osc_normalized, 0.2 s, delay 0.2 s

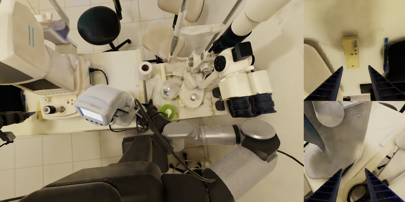R 277 -79 59, 53 56 -64, 72 -70 -2, 52. L 320 537 76, 18 2 -98, 10 99 3, 57. Camera 237 -154 761, 10 0 -99, -11 -99 -1

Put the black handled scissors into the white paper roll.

[0.149, -0.122, -0.032, -0.024, 0.155, -0.355, -0.01, 0.000, 0.000, 0.000, 0.000, 0.000, 0.000, -0.12]
